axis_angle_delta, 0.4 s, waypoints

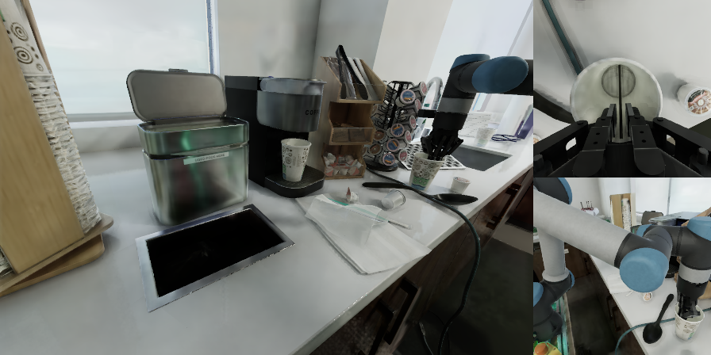R 484 -348 105, -3 2 -100, -49 -87 0, 12. Camera 264 484 324, 73 -53 -42, -57 -82 5

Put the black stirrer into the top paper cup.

position: 0.0 0.0 -0.3; rotation: -0.05 -0.23 -0.97 0.1; gripper: 1.1
